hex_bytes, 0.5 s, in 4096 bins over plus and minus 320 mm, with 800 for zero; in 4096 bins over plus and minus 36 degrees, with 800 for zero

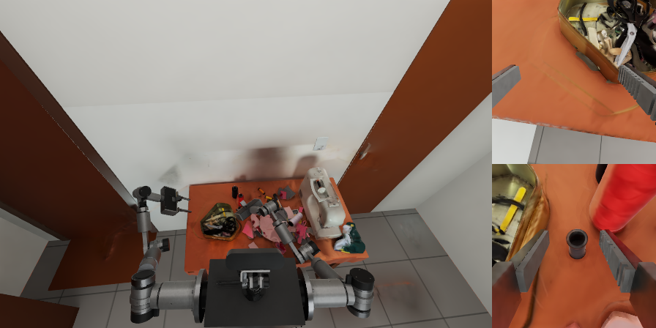R -29 1201 645, -41 77 49, 77 0 64, 41. L -343 1122 617, 66 73 18, 27 0 -96, 79. Camera 1274, 1 76 65, 100 -1 0

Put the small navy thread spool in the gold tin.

7C57FB8937FC80080790A80080080080080080022A
